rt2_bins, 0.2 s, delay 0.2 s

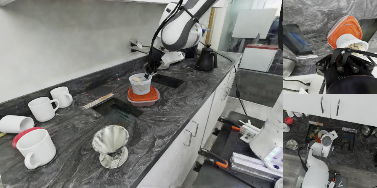R 568 49 123, 40 8 -91, 3 99 10, 5. Camera 134 575 402, 59 -64 -50, -75 -66 -4

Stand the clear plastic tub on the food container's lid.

0 129 128 125 128 128 127 255
